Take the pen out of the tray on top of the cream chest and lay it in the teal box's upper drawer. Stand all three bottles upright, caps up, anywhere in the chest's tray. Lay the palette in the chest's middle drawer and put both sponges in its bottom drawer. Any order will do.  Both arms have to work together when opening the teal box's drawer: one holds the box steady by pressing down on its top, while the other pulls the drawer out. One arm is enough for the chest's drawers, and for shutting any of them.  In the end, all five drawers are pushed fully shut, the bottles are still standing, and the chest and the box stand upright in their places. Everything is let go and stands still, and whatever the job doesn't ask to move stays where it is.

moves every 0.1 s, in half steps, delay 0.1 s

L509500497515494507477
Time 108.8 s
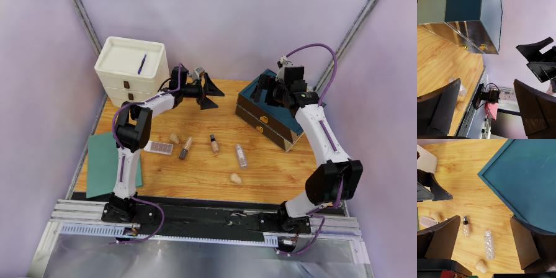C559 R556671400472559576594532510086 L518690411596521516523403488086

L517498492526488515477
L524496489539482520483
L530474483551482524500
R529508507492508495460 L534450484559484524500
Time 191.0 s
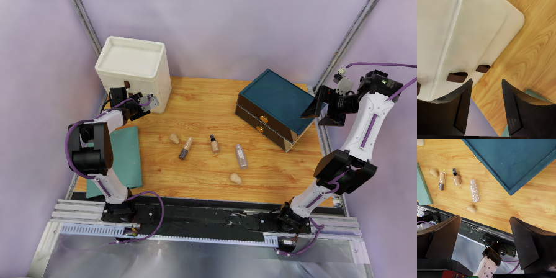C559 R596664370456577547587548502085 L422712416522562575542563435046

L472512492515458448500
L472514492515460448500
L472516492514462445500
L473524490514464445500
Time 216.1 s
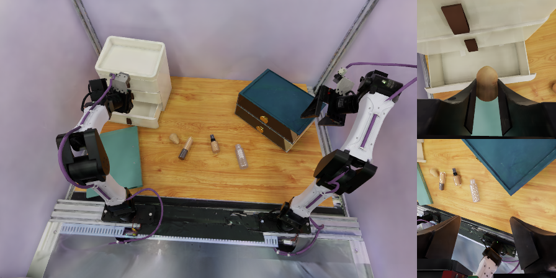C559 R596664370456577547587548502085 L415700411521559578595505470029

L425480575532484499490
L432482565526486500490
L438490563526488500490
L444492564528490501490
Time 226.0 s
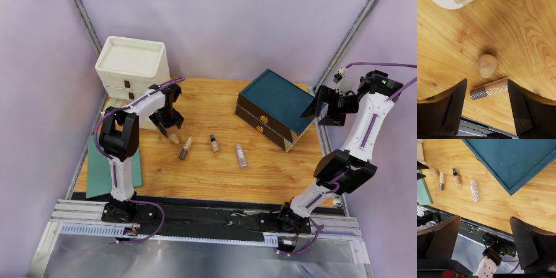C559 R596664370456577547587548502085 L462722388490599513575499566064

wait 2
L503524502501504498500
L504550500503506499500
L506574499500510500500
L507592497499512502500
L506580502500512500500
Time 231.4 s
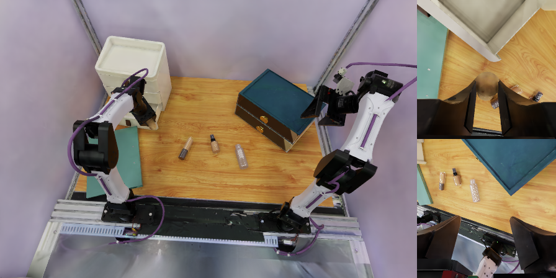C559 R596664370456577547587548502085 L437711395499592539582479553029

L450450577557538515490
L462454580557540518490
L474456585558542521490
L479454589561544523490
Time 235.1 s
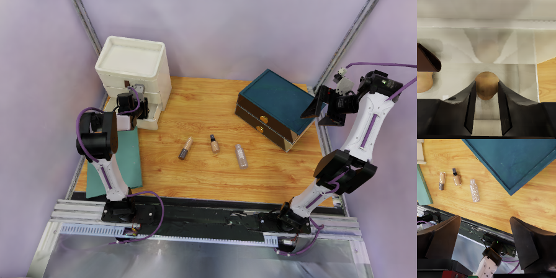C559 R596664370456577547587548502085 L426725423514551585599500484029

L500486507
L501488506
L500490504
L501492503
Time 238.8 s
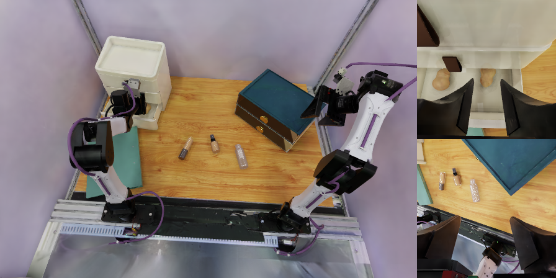C559 R596664370456577547587548502085 L425710421513540591599503485041

hold
hold
hold
L495496471501498498460
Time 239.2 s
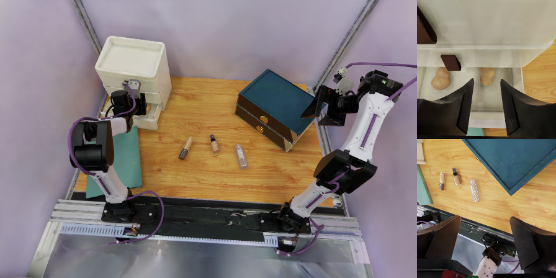C559 R596664370456577547587548502085 L425710421513541590599504485041

L489494443501498498460
L483488423504496498472
L482456422513498499500
L483438427520500499500
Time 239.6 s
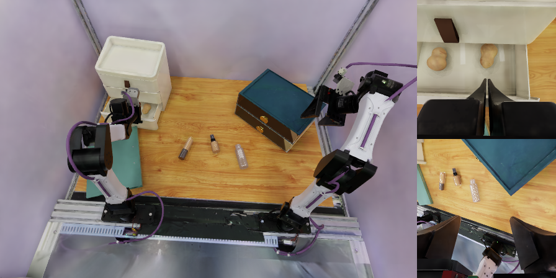C559 R596664370456577547587548502085 L423716410511546588599502487000

L487442432520500499500
L484468440518506497500
L481488448519510496500
L488522471517512496500
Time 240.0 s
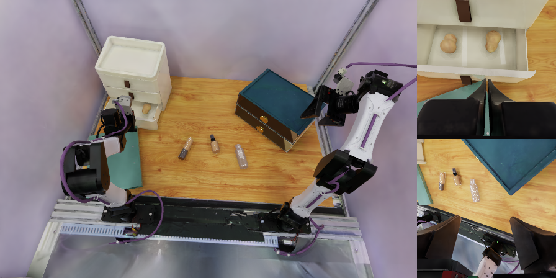C559 R596664370456577547587548502085 L419713398509542590599502489000

L499544490516512498500
L511546512519514500500
L514526533516512501500
L514490552518508502500
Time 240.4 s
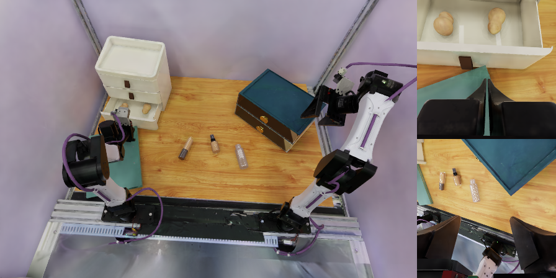C559 R596664370456577547587548502085 L417725393512543590599499487000

L514460585521506504500
L514460607521504504500
L515470602518502502500
L514484597512500500500
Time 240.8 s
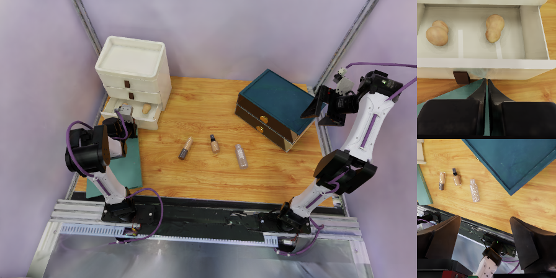C559 R596664370456577547587548502085 L419726402515539591599500484000

L512482596510498499500
L511476597513498499500
L514478590511498498500
L512482574507496497500
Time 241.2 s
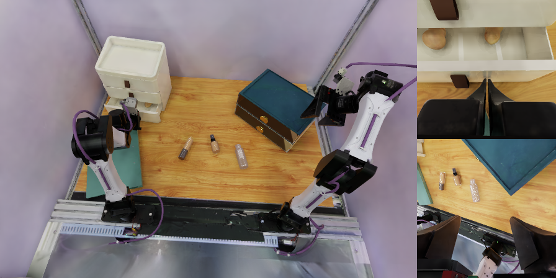C559 R596664370456577547587548502085 L420728414516538591598502482000

L511484564507496497500
L511484557505496496500
L510486547505498496500
L509486541503498495500
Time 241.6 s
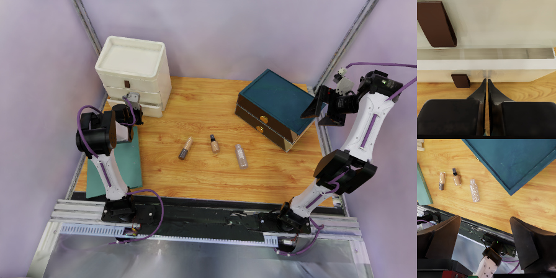C559 R596664370456577547587548502085 L421728422515536592598503483000

L509486537
L512484536
L513484535
L513484535
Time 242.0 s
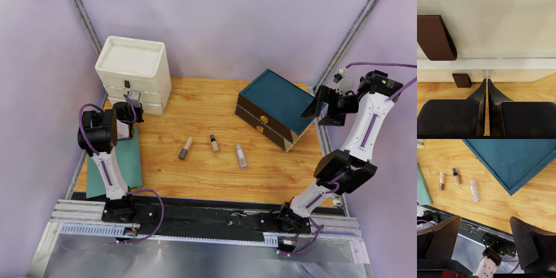C559 R596664370456577547587548502085 L421728425515536592599503483000

L513484532
L512484526
L510484521
L511484516
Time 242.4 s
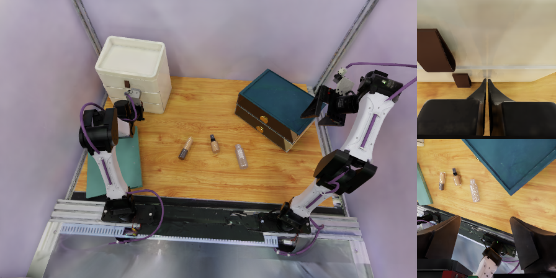C559 R596664370456577547587548502085 L421729427515536592599503483000

L511484516
L509484515
L507488512
L503492507
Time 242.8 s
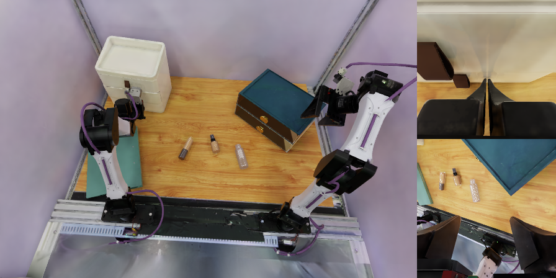C559 R596664370456577547587548502085 L422727429515536592599501484000

L501492506
L501492506
L501492506
L501492506
L501492506
L501492506
L501492503
L501492503
L499494502
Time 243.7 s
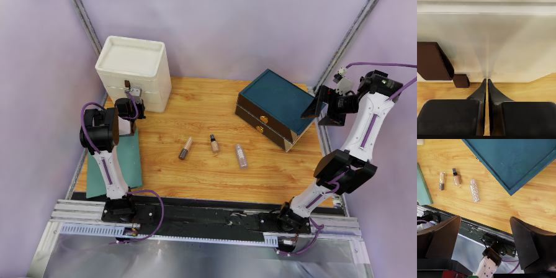C559 R596664370456577547587548502085 L423728429515536592599500484000

L499494502
L499494502
L499494502
L499494502
L499494502
L499494502
L499494502
L495484475494492491500
L491474447484486480500
L492474442482484479500
L505476418472484473500
L521496404460484467500
L521532404453486470500
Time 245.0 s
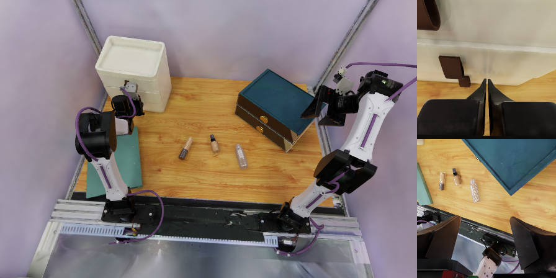C559 R596664370456577547587548502085 L423717426513533594599493488000

L541544407447490471540
L564552412446494473540
L580556409443498470540
L562548419451498476533
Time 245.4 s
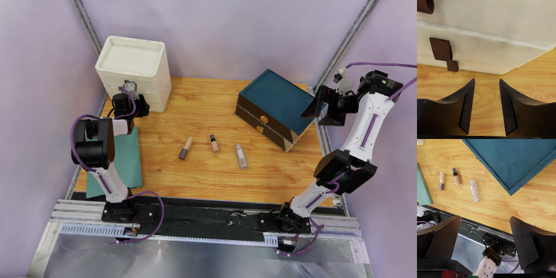C559 R596664370456577547587548502085 L430714419516542589598480492040

L557538423452496479528
L557532423454494480517
L573524421451496480500
L563516431459498483500
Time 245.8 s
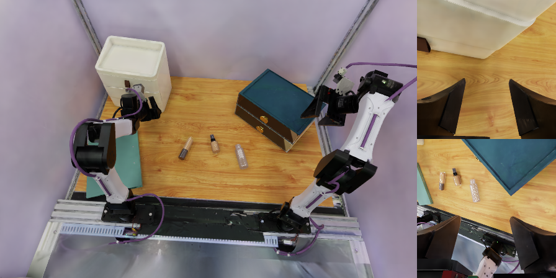C559 R596664370456577547587548502085 L441717413521553582595470495070

L559510434458496485500
L554514430455494485500
L564516422450494485500
L554516428455496488500
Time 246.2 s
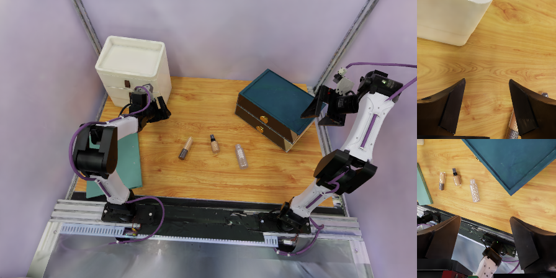C559 R596664370456577547587548502085 L453715409528560575592462497070

L555514426456496491500
L553512425454494494500
L563510421451496495500
L549512427456496495500
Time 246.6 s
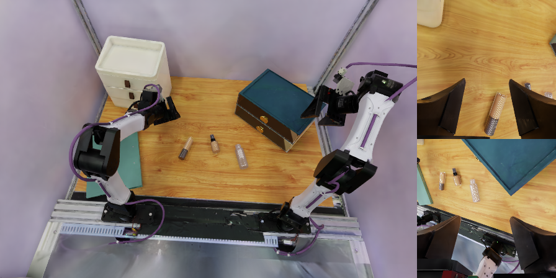C559 R596664370456577547587548502085 L465713404533567567590456500070

L545518422453494499500
L542526420450492501500
L553524418447494504500
L543528426452494505500
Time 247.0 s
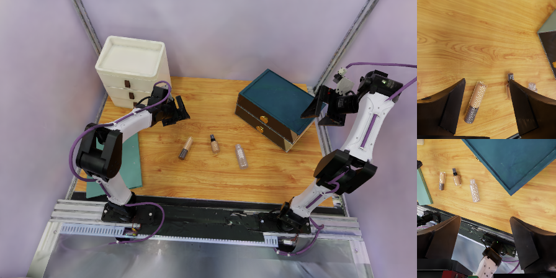C559 R596664370456577547587548502085 L476709399537572559588452503070

L541538422450494508500
L534544417446492513500
L544540417444492514500
L533536423451494514500
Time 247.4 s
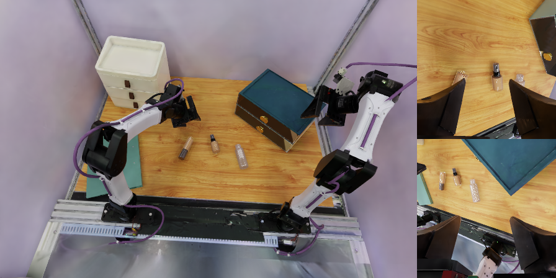C559 R596664370456577547587548502085 L489707394539577550587451508070

L532536421451492516500
L526536419449490520500
L539532418450490522500
L525532424454492523500
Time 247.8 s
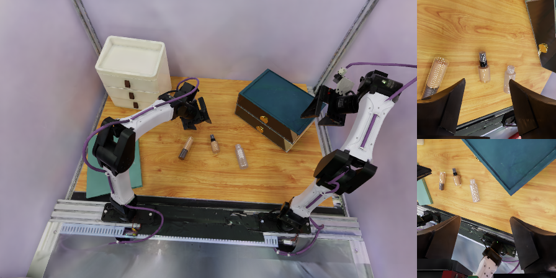C559 R596664370456577547587548502085 L500706389540583540587452513070

L523534420453490525500
L518534421453488529500
L528530420452488531500
L514534426457490530500
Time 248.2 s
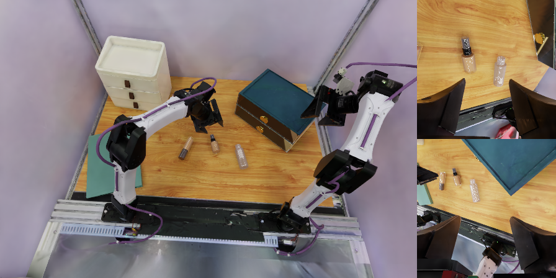C559 R596664370456577547587548502085 L513704384538587531588455519070

L513540418458492532500
L509544420458490535500
L521540423460490536500
L508542429466492535500
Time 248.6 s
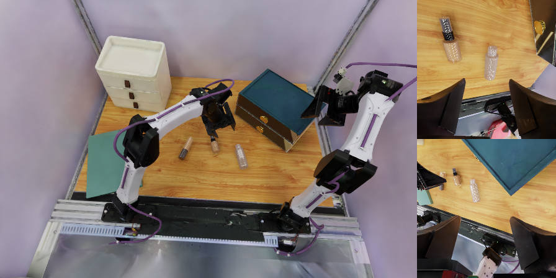C559 R596664370456577547587548502085 L525704379535591523589460523070

L503556426468496534500
L496566428471498534500
L506568435475500531500
L499566442478500531500
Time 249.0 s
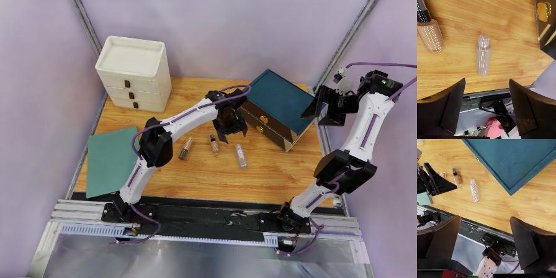C559 R596664370456577547587548502085 L535707373531593517591465524070

L494566444479502529500
L482560450482502529500
L478554460483502527500
L475552465484502525500
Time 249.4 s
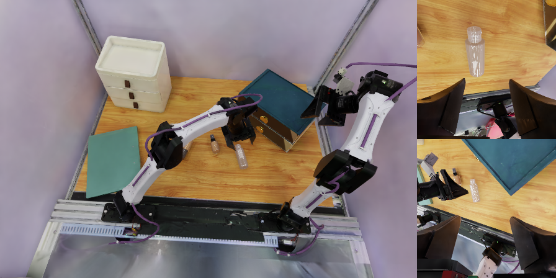C559 R596664370456577547587548502085 L543713368530595513592468521070

L471550464485502526500
L463548465485500526500
L464544467485500526500
L465540470487500525500
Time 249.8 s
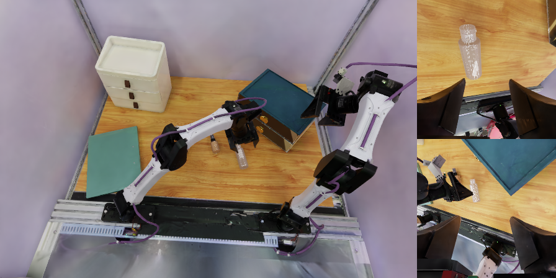C559 R596664370456577547587548502085 L546716366529595512593469519070

L466542471487500525500
L461544468485500526500
L459542471485500526500
L454538472485498526500
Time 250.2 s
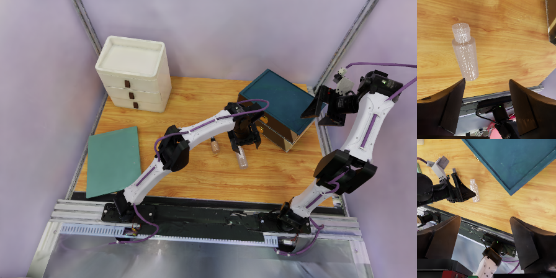C559 R596664370456577547587548502085 L549717365530595512593468517070

L450534475485498526500
L445532474485498526500
L447532475485498526500
L447532475485498526500
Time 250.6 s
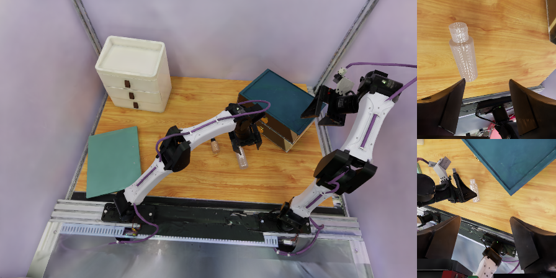C559 R596664370456577547587548502085 L549718365530595512593468517070

L449532476487498525500
L456526479489498521500
L463518483490498515500
L471514486491498513500
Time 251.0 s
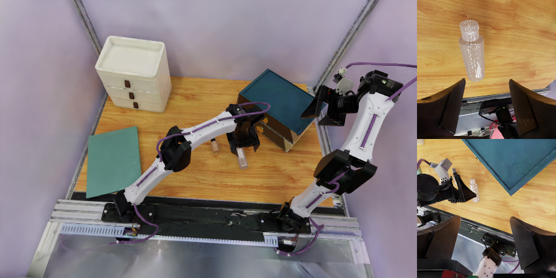C559 R596664370456577547587548502085 L546720363524597509595474518070

L478510490493498510500
L488502492497498505500
hold
hold
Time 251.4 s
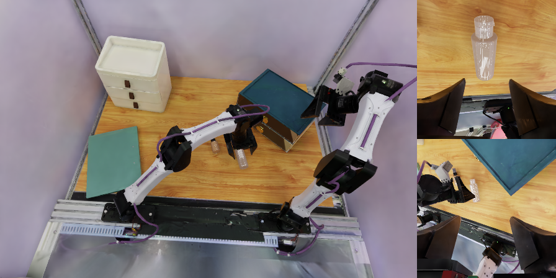C559 R596664370456577547587548502085 L543722361519598506596480519070

L502498501
L503496502
L503496502
L505492503
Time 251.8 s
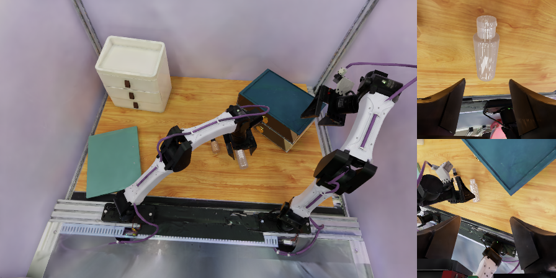C559 R596664370456577547587548502085 L542723361518598505596481520070

L505492503
L505494503
L505494503
L505494503
L503494502
L502494501
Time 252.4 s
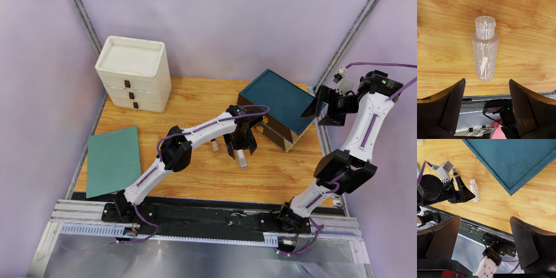C559 R596664370456577547587548502085 L543722361518598506596481520070

L502494501
L502494501
L500494500
L503518499498502503500
L507538500497502505500
L507544500496502507500
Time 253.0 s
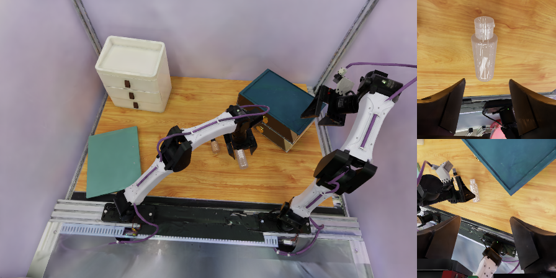C559 R596664370456577547587548502085 L543722362519598506596480520070

L506560499493502510500
L500566496492502512500
L497560493492502512500
L495552492492502512500
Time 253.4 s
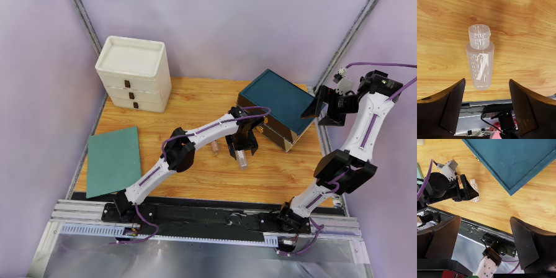C559 R596664370456577547587548502085 L545728363518598505596481520070

L498542492493502510500
L498538492495502508500
L493540488495502508500
L493542488495502508500
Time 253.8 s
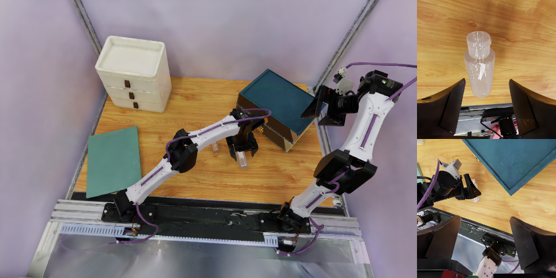C559 R596664370456577547587548502085 L546731363517598505596483520070

L493544488495502508500
L495542490495502508500
L495542490495502508500
L493540488495502508500
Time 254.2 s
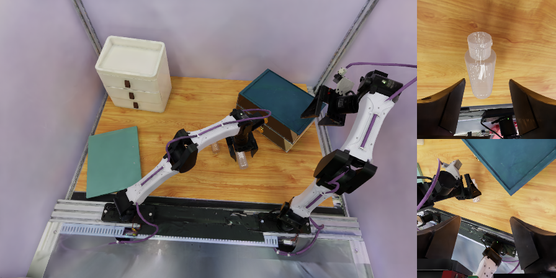C559 R596664370456577547587548502085 L545732363516599504597483520070

L495536490496502507500
L497528491497502505460
L495528492497502505460
L495526492497502505460
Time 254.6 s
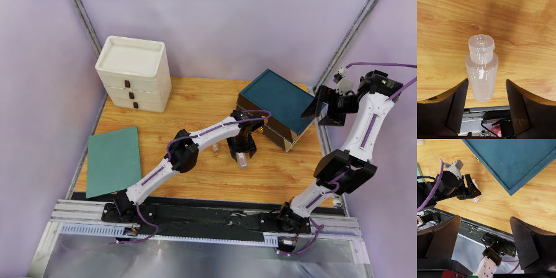C559 R596664370456577547587548502085 L545733363515599504597484520049

L495522492497502505462
L495522492497502505462
L495520492497502505462
L495520492
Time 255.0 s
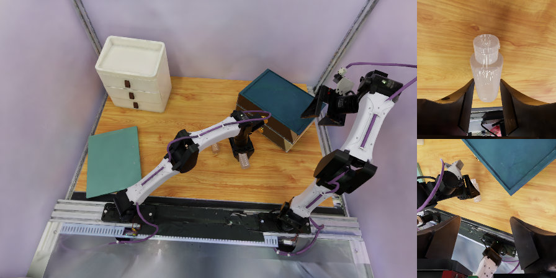C559 R596664370456577547587548502085 L545734363515599504597485520039

L495520492
L495520492
L495520492
L494520494
L494520494
L495520492
L495520492
L494520494
L495520492
L495520492
L495520492
L495520492
L493476496503510492490
L491434496509520479490
L462404511515524469490
L438376534520524461490
L423350560530518450490
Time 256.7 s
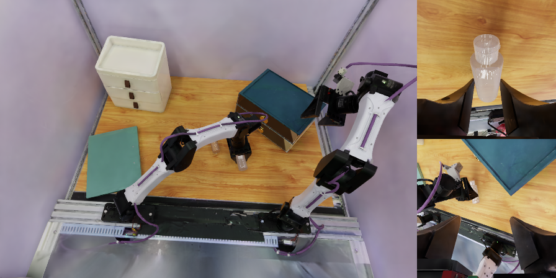C559 R596664370456577547587548502085 L540733359517598502598483514039

L458354573530510450490
L498364570530506453490
L500362567533510452490
L467368555535512453490
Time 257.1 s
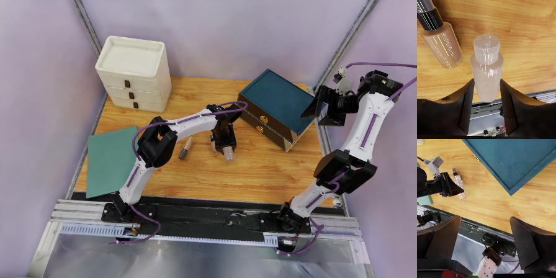C559 R596664370456577547587548502085 L528724367527596509595472510039

L426354559539512451490
L444348564538506453490
L485358564537506457490
L488362559540508459490
